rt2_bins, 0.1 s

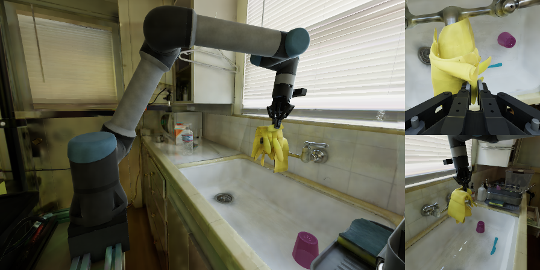R 646 -86 260, -23 -6 -97, -14 -99 9, 8. Camera 70 -549 338, 45 88 -18, 89 -45 1

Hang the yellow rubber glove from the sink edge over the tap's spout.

0 128 128 127 128 128 128 255
